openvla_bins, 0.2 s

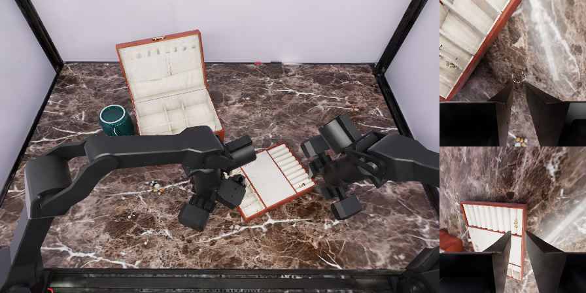R 229 86 735, -23 29 93, 39 90 -18, 19. L -28 140 751, 0 58 82, -40 75 -53, 16. Camera 721, 0 -58 -82

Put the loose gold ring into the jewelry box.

128 128 128 128 128 128 55 130 128 128 128 128 128 101
